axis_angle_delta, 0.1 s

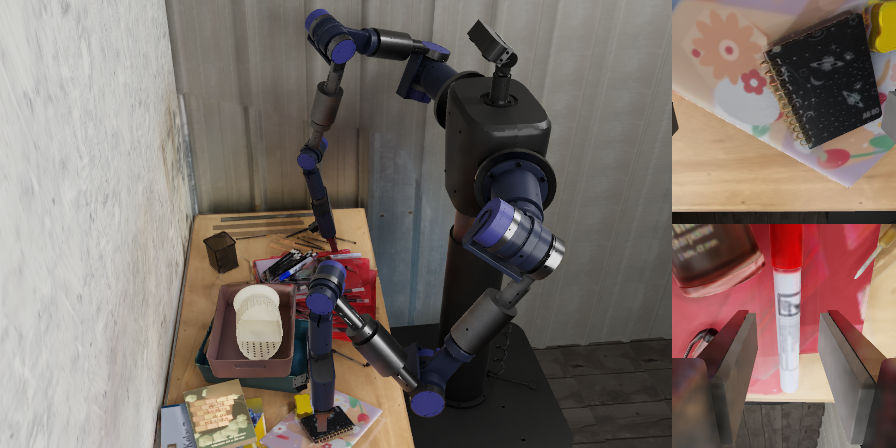R 316 -236 62, -24 0 -97, 0 -100 0, 26. L 418 464 142, 2 -2 -100, 0 -100 2, 90. Camera 492 1497 1333, -9 -82 -56, -99 10 0

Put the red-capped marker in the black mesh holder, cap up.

right position: -0.1 0.0 0.1; rotation: 0.06 0.73 0.68 1.1; gripper: 2.6
left position: -0.2 0.1 -0.2; rotation: 0.21 0.97 0.09 0.1
